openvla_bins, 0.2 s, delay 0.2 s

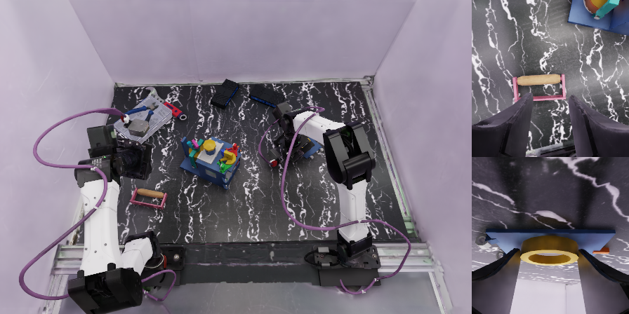R 251 -50 1112, 22 34 91, -62 -67 40, 60. L -277 29 861, 18 -15 97, 97 21 -14, 36. Camera 962, -1 -50 -87

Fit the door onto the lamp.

128 119 115 129 128 128 57 128 128 128 128 128 128 107
